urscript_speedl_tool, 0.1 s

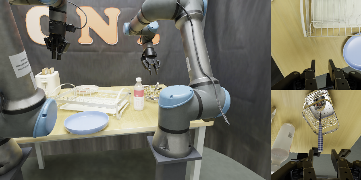R 123 197 1098, 16 83 -54, 96 0 29, 36. L -399 75 858, -17 98 4, 95 18 -26, 27. Camera 398, 0 28 96, 100 0 0

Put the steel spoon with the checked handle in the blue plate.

speedl(in_tool([-0.008, -0.002, 0.172, 0.00, 0.00, 0.00]), a=5) # right
rq_move(149) # right
speedl(in_tool([0.000, 0.000, 0.000, 0.00, 0.00, 0.00]), a=5) # left
rq_move(178) # left
